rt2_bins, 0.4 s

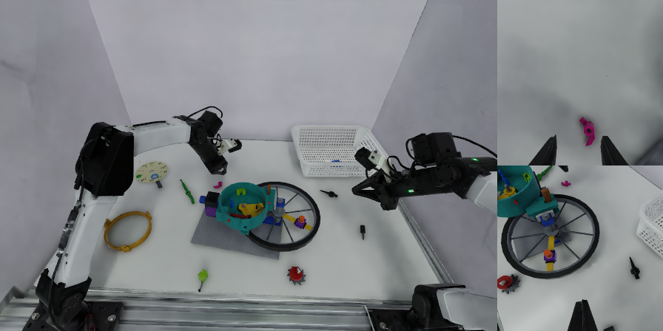R 256 -279 212, 42 62 -67, 83 -56 0, 0. L 470 111 82, 30 -30 -90, -84 -54 -11, 32. Camera -174 11 666, 75 0 -66, 2 -100 2

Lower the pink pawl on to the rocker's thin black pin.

0 128 128 128 128 128 128 255 128 128 128 129 129 127 171
